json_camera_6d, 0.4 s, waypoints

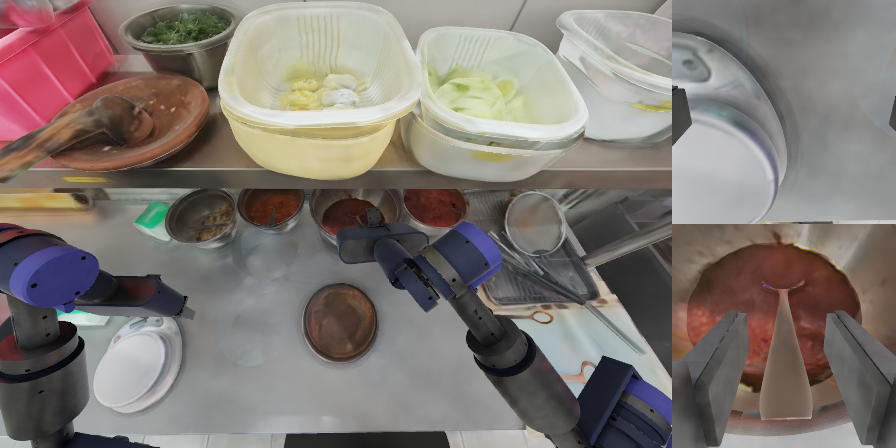R 73 2 586, -7 -24 97, 99 -10 5, 33. L -363 194 519, -1 54 84, 100 2 0, 90. Camera 665, 1 -54 -84
{"right": {"position": [0.073, 0.002, 0.586], "rotation": [-0.080, -0.966, -0.245, 0.994, -0.096, 0.050], "gripper": 0.033}, "left": {"position": [-0.363, 0.194, 0.519], "rotation": [0.016, -0.843, 0.538, 1.000, 0.020, 0.002], "gripper": 0.090}}

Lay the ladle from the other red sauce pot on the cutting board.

{"right": {"position": [0.067, 0.002, 0.656], "rotation": [-0.102, -0.983, -0.154, 0.992, -0.111, 0.054], "gripper": 0.034}, "left": {"position": [-0.365, 0.192, 0.518], "rotation": [0.016, -0.844, 0.536, 1.000, 0.020, 0.002], "gripper": 0.090}}
